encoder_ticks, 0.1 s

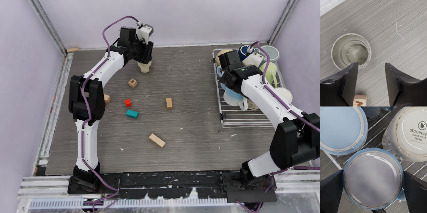R joints 16 85 68 -44 39 47, 345 -293 178, 54 -49 -68, -66 -75 2, 83. L joints -18 127 108 -19 12 10, 559 93 143, 66 -44 -61, -55 -83 0, 42. Camera -178 0 942, 50 3 -87, -1 -100 -5
2226,3011,2824,1542,2489,2580,83,1843,3495,3276,1827,2188,2160,42

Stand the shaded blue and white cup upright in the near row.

2217,2968,2957,1364,2371,2645,41,1877,3399,3161,1850,2266,2040,42
